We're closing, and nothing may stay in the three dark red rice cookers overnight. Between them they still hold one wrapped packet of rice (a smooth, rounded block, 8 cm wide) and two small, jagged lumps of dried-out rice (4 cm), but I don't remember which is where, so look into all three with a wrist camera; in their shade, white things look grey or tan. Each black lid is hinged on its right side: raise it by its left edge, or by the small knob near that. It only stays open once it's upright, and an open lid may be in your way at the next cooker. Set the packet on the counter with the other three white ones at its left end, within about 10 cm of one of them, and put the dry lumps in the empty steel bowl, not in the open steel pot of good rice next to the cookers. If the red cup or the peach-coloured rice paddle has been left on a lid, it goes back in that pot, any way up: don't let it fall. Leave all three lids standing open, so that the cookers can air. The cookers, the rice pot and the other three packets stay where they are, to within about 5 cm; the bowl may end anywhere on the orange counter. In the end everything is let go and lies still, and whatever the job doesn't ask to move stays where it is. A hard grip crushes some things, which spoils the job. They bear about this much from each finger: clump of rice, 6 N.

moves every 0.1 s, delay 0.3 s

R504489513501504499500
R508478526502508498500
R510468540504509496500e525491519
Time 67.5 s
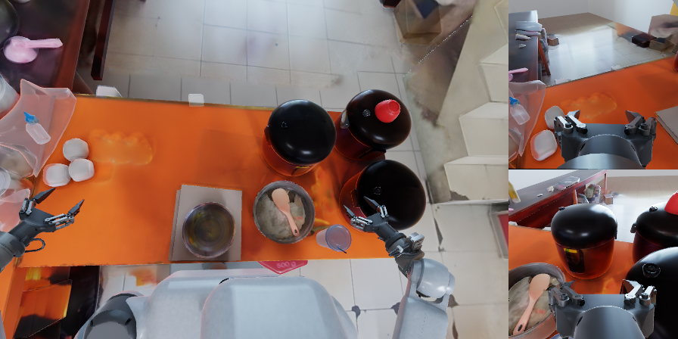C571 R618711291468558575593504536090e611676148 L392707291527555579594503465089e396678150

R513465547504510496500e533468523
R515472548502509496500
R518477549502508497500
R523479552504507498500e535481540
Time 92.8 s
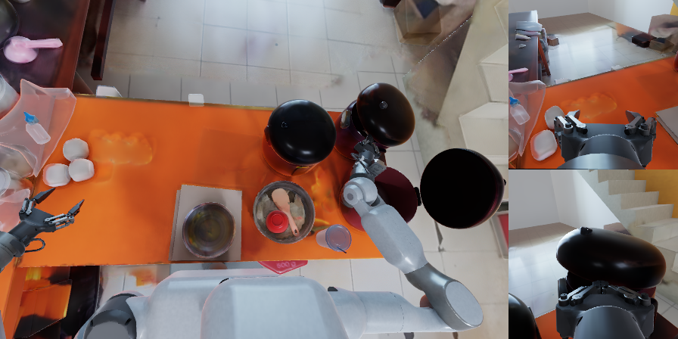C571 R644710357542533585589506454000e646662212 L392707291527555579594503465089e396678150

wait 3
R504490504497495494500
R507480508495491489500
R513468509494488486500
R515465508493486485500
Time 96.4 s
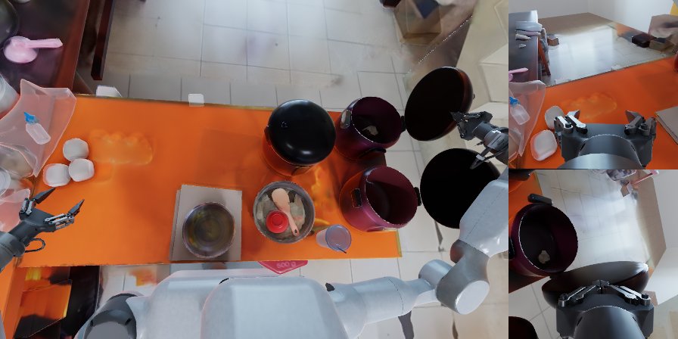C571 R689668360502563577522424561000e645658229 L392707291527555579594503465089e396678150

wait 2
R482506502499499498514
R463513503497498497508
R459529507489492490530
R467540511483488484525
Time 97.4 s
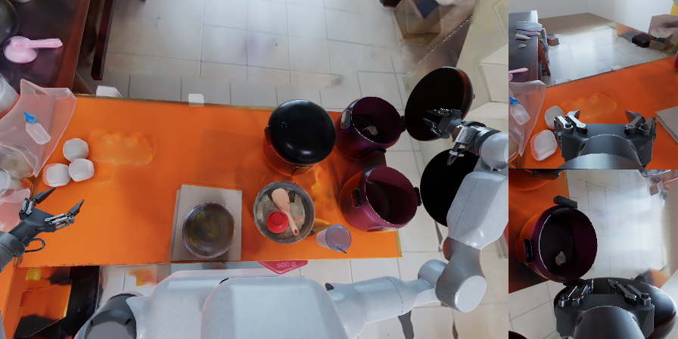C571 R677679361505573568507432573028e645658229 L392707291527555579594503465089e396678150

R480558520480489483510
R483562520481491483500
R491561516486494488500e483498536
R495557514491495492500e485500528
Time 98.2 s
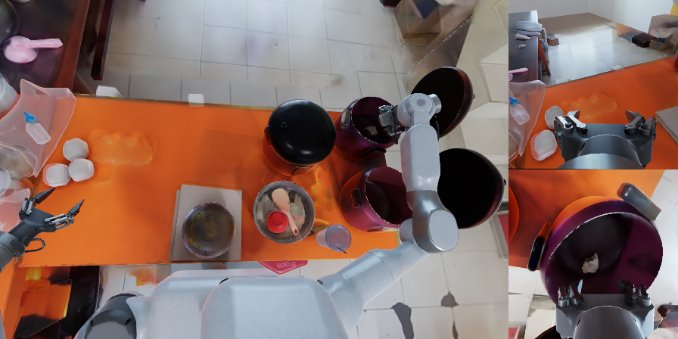C571 R665725375529590531463481591068e634656259 L392707291527555579594503465089e396678150

R506523501
R502509499
hold
hold
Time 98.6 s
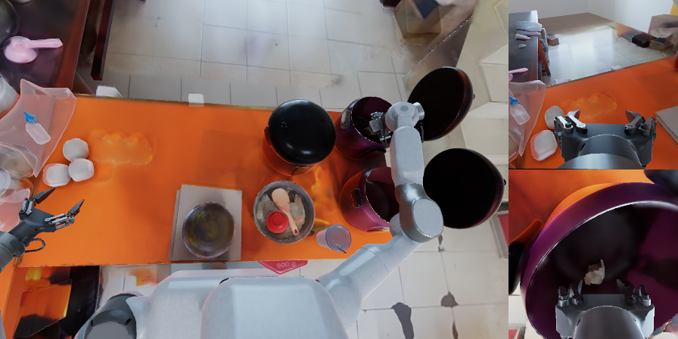C571 R669741377530590530463483591068e631660264 L392707291527555579594503465089e396678150

R504506503502506501500
R509513504504513502500
R509521505504512502495
R509525507503509502495
R509526507501504501495
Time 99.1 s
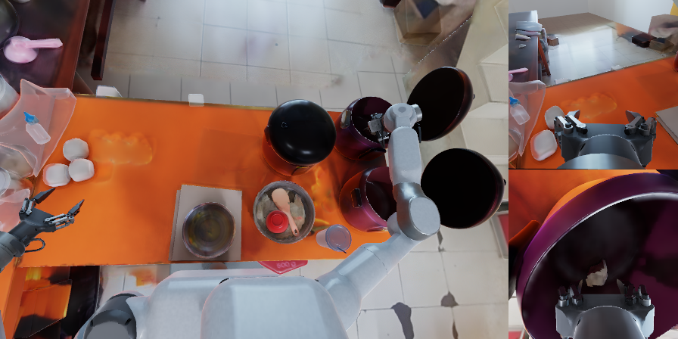C571 R671745377532590529469481593068e629662266 L392707291527555579594503465089e396678150

R508525508
R504515505499500500495
R500506501499501500495
R499500501500500500495
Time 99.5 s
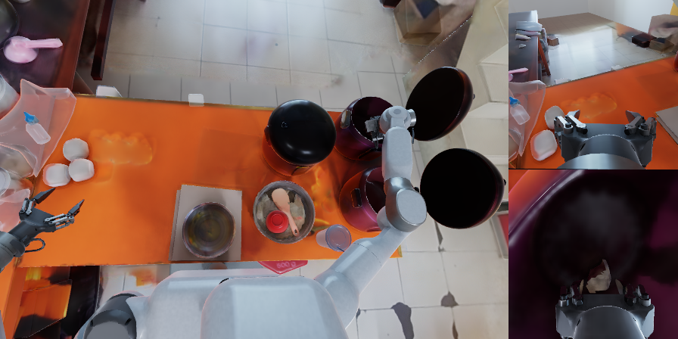C571 R675754380533590529479477595063e625666271 L392707291527555579594503465089e396678150

R500500500500500500495
R500500500500500500495
R500500500500500500495
R500500500500500500495
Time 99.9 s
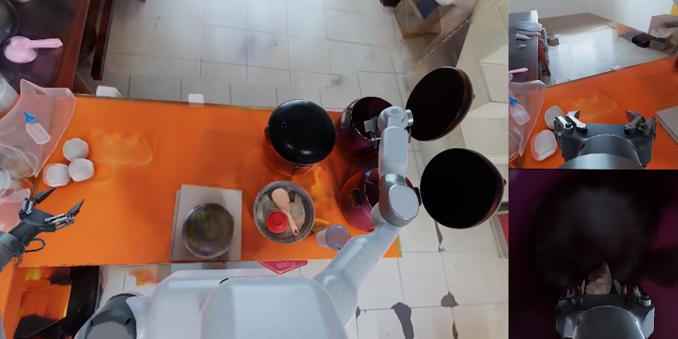C571 R676757381533590528479478595057e622668274 L392707291527555579594503465089e396678150

R500500500500500500495
R500500500500500500495
R500500500500500500495
hold
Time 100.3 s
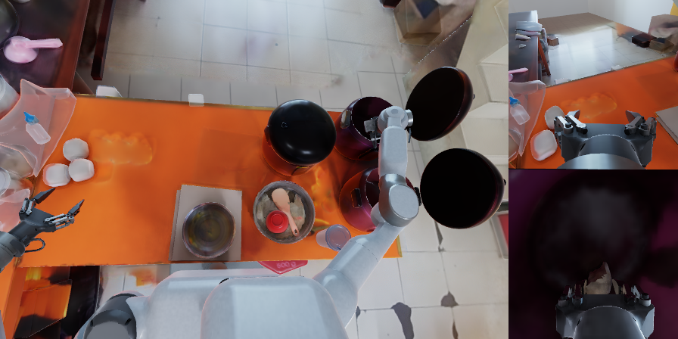C571 R676757381533590528479478595051e622668274 L392707291527555579594503465089e396678150

hold
hold
hold
hold
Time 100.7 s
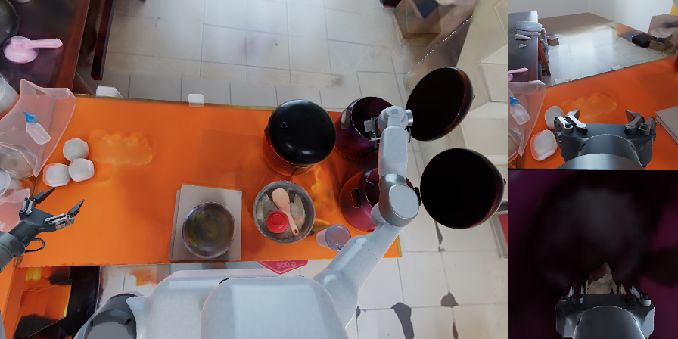C571 R676757381533590528479478595046e622668274 L392707291527555579594503465089e396678150

R500500500500500500495
R500500500500500500495
R500500500500500500495
R500500500500500500508
hold
R497485499
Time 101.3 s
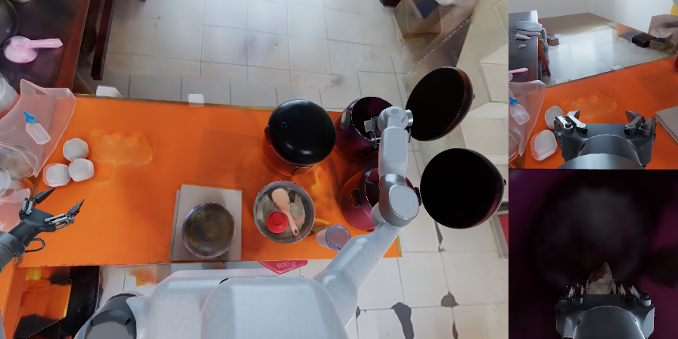C571 R676757381533590528479478595045e622668274 L392707291527555579594503465089e396678150

R493471498
R491456499
R489450497
R484442496
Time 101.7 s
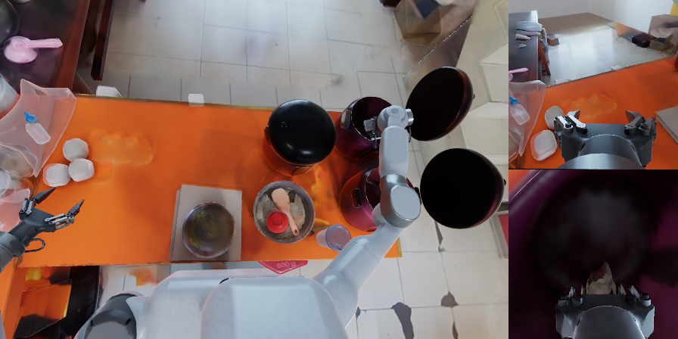C571 R675756380533590527479479595044e623668273 L392707291527555579594503465089e396678150

R479437496
R476433496
R475432496
R479441497e504475490
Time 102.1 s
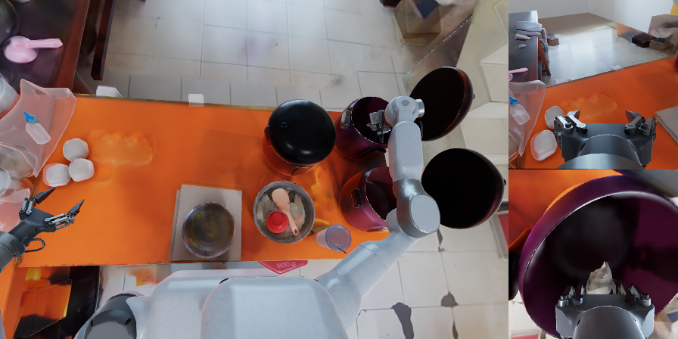C571 R669735377533591526479480596044e629659267 L392707291527555579594503465089e396678150

R483451498e502475493
R493472497
R498488500
hold
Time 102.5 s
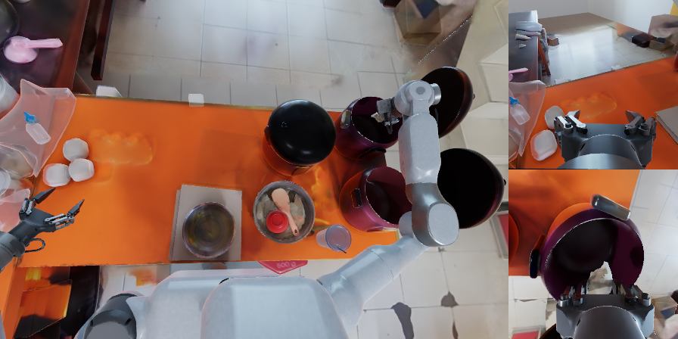C571 R660714375532590528479478595044e631651263 L392707291527555579594503465089e396678150

hold
hold
R483495492502498504500
R465491486504496507500
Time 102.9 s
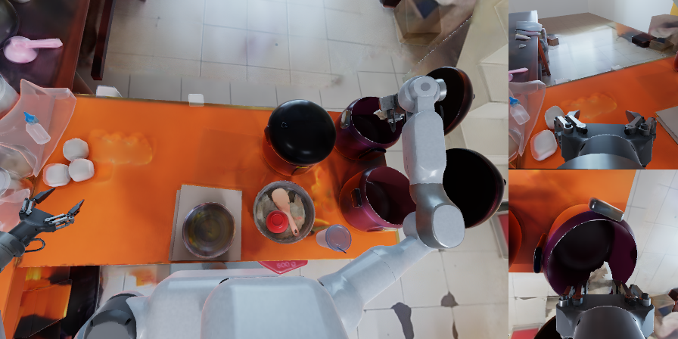C571 R658707375533590528479478595044e632648261 L392707291527555579594503465089e396678150

R452485480506493510500
R445483476507492512500
R444482474508492513500e516502459
R444482474508492512500e514502461
R445482474507492512500
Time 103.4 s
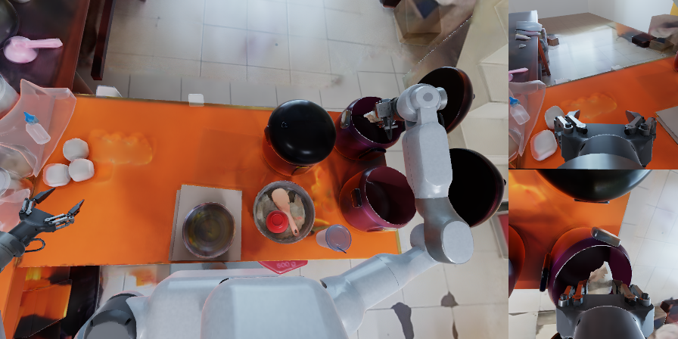C571 R642704368520592535475470592044e637649252 L392707291527555579594503465089e396678150

R442482475507492512500
R443482475508492512500
R442483474508492512500
R443486472506492512500
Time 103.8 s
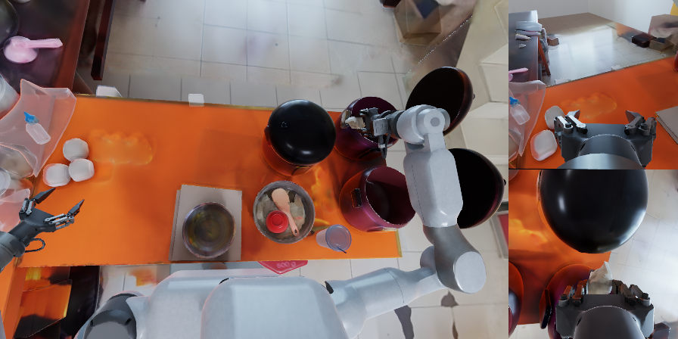C571 R621698358501590543472459587044e642651239 L392707291527555579594503465089e396678150

R442489471505491511500
R444493471503492509500
R444497469502492508500
R443501467501491508500
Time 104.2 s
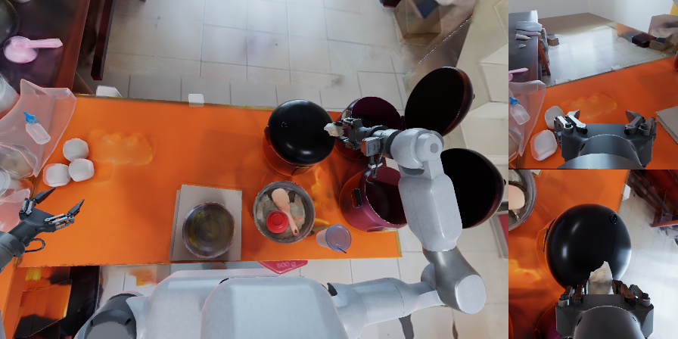C571 R596692347479584550471446579044e645656228 L392707291527555579594503465089e396678150

R444505466500492507500
R446510465498492505500
R446514462496491504500
R448519462494491502500
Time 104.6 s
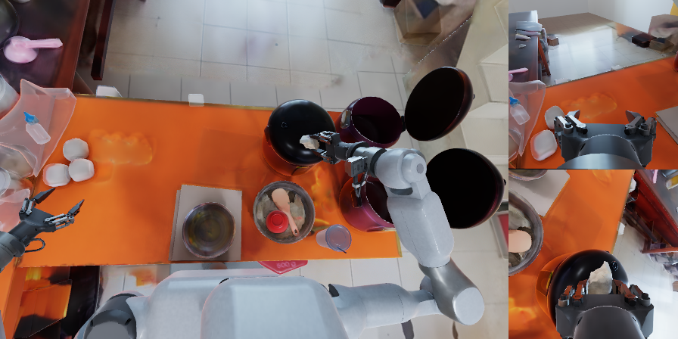C571 R570690332461579548470440574044e645659221 L392707291527555579594503465089e396678150

R450523461493491501500
R450527460492490500500
R452530460491490499500
R454532459490490498500
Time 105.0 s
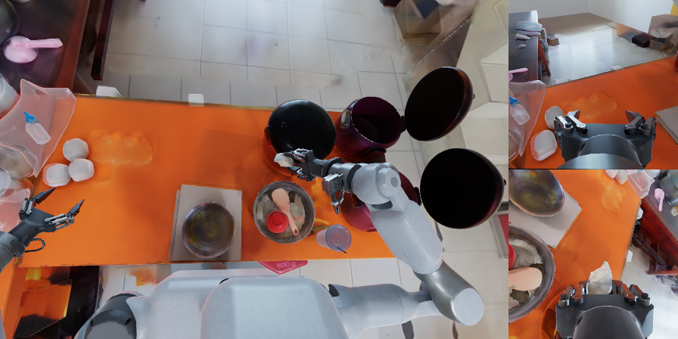C571 R552695319452579540466442574044e645659221 L392707291527555579594503465089e396678150

R455534458489490497500
R455535458489490496500
R455536457489489496500
R455536456488489496500
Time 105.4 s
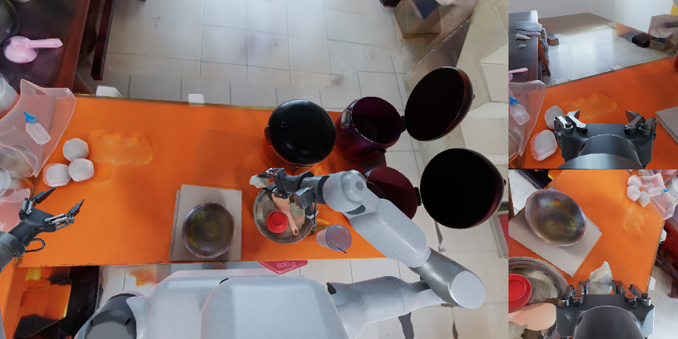C571 R531708301449583521455453576044e644655232 L392707291527555579594503465089e396678150

R456536456488489497500
R456536456489489497500
R457537456489490496500
R462538462491491497500e458499558
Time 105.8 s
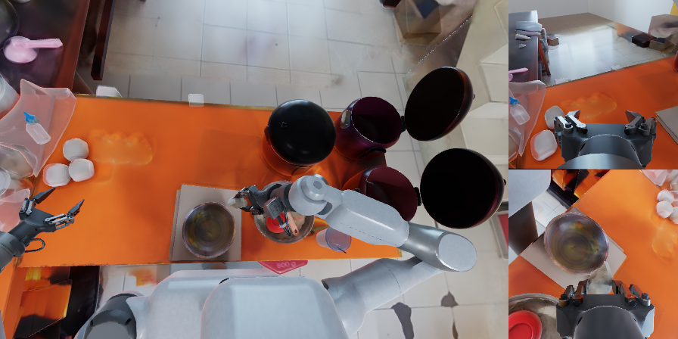C571 R514721285451587502444467576044e637650252 L392707291527555579594503465089e396678150

R467540468493492498500e459504548
R477540477495495498500
R482538483496497499500
R486539488497498499500
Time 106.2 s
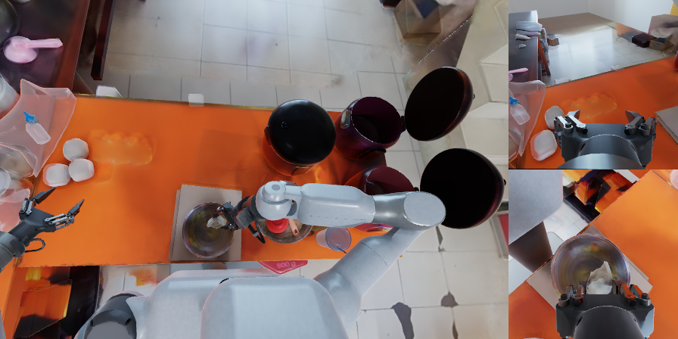C571 R499733271455588487435478573044e624649272 L392707291527555579594503465089e396678150

R488540490e476514520
R490537492e478511517
R492534493
R495520495500499500522
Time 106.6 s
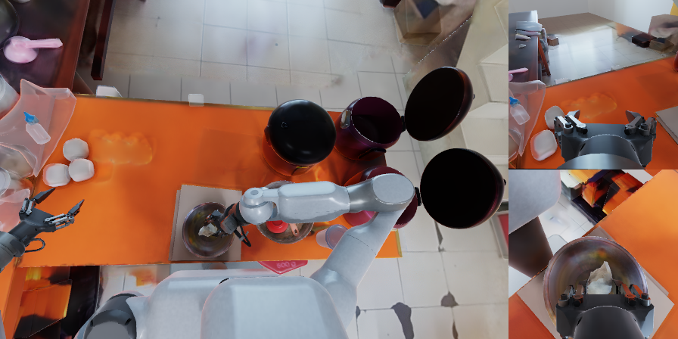C571 R492749265457588481432482571044e613655283 L392707291527555579594503465089e396678150

R498507496500499500522
R499500499500499500515
hold
hold
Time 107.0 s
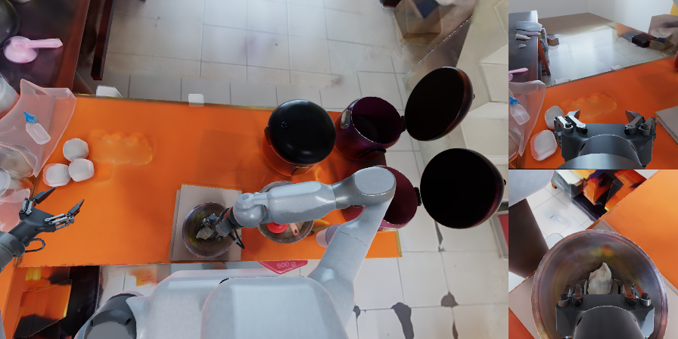C571 R489761263458588480431483571056e606660288 L392707291527555579594503465089e396678150

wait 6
R503482501 L516502510500504499489
R506464503 L533504520500508498490
R510447510502502501500 L549506529500513497478e469482528
R514440514503503501500 L555508532500515496483e463477537
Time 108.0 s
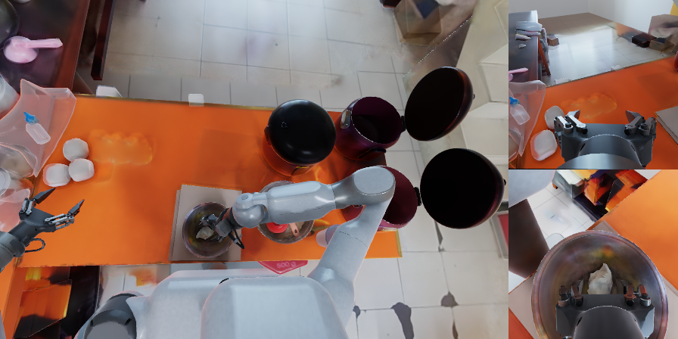C571 R489761262458588479431483570065e606660288 L392707291527555579594503465089e396678150

R522443524505504500487e529458467 L557512531499515497474
R529449533508506499487e531460460 L556511532500514497483
R534455539509508499478 L556508533500514496476
R536457539509508499485 L555508533500514496484e471482564
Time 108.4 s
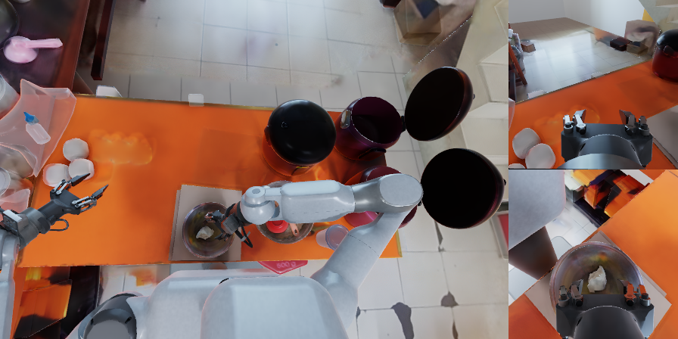C571 R494740265458588480432483571063e615648281 L412709304544553572586500448064e382672163

R536457541510509500478 L554509533501514497479e476479568
R535457541510509500485 L554512531500513497486
R537458541510509500480e523496456 L554512531500512497482
R537459542511510500487e520499458 L554511531500512497488
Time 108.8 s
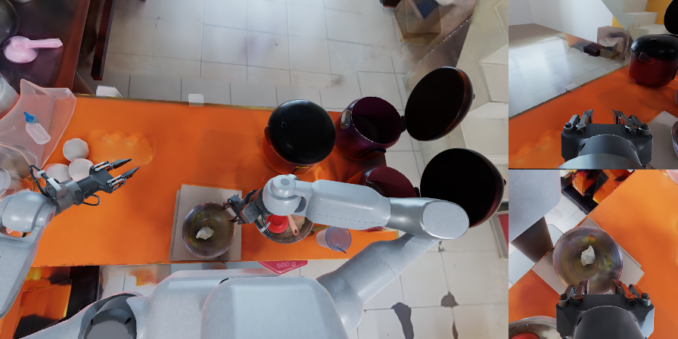C571 R507723279459591494438477575039e627637265 L435711319561549562573496432036e369667188

R540461541512510500485 L554512531501511497486
R540463540512510501490 L553512532502510497491
R541465540513510501492 L554513530501510497493
R543467540514511501500 L554512531501509497500
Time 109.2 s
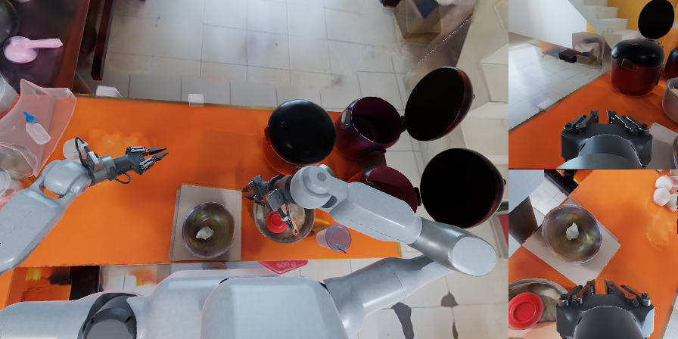C571 R522707295461591512446467577017e636637248 L459714332574545551559494419016e365660218

R544469539515511501493 L554512532502508497493
R544470539516511501495 L554510532503508497495
R545473538516511502500 L554510532503507496500
R546475537516510502500 L555510531503506496500
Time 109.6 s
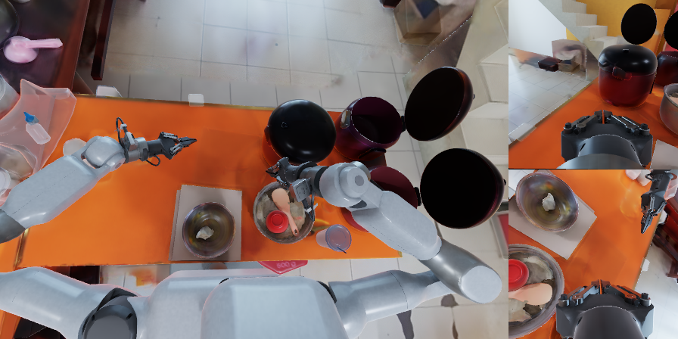C571 R539694311464587534456452576003e642643236 L483718345583539540546494411003e372657248

R538481530513509502500 L555511531503506497500
R530486523510508502500 L556509531504507496500
R516494511505504501500 L556509532504506496500
R505499503 L554511533503505496500
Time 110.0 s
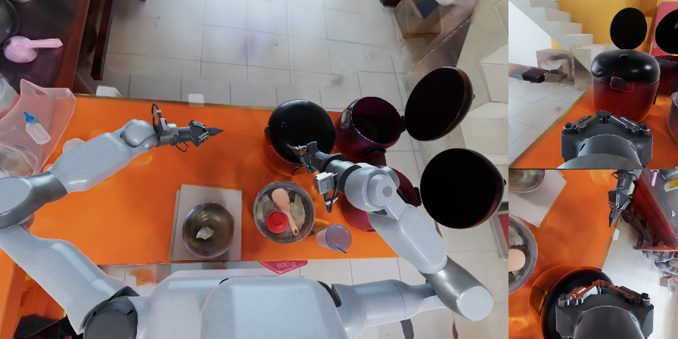C571 R556683328470576558467434568000e645653226 L507722357589533532535496407000e387660272

L550509526503504497500
L544509521502503498500e549510523
L537508508e537503516
L531510499501501500500
